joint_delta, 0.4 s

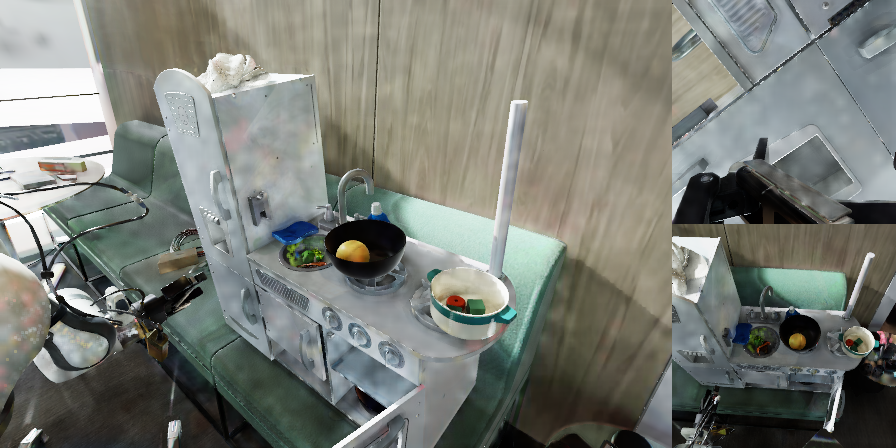R joints 53 69 -29 -109 -91 110 122, 622 -9 350, 71 -70 11, 48 36 -80, 90. Camera -162 -318 880, 90 -2 -43, -3 -100 0

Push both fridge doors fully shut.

R500505500503499501502499
